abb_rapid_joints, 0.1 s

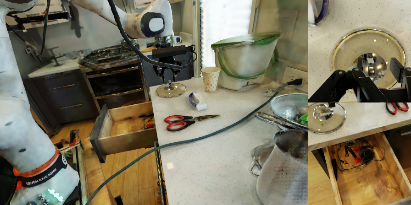R joints 12 13 0 -110 1 124 -50, 597 125 80, 0 1 -100, -87 50 1, 44. Camera 229 -506 373, 34 80 -49, 87 -46 -16
MoveAbsJ [11.9,13.2,-0.4,-110.1,1.4,124.4,-50.1], vmax, fine, tool0;
g_MoveTo 44.5;

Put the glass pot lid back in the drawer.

MoveAbsJ [13.5,18.2,0.6,-104.0,0.2,123.3,-46.6], vmax, fine, tool0;
g_MoveTo 45.0;
